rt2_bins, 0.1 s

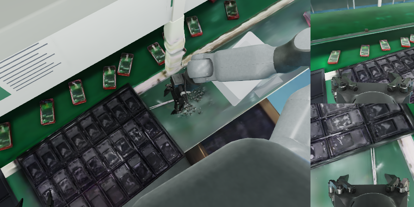R 402 -247 37, 6 34 -94, 98 -20 0, 89. L 302 321 224, 79 -24 -57, -29 -96 1, 89. Camera 114 -9 1080, 29 -17 -94, -51 -86 0

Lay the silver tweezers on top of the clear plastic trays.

0 130 128 128 128 128 127 0 128 128 128 128 128 128 0
